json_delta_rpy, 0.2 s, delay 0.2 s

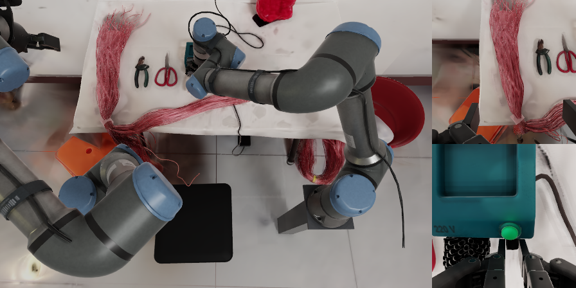R 565 53 48, 21 8 -98, -7 -99 -9, 16. L 372 475 419, 48 1 -87, 2 -100 0, 87. Camera -165 -18 1038, 37 1 -93, 0 -100 -2

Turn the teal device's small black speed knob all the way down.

{"right": {"grip": 0.00}, "left": {"grip": 1.00}}
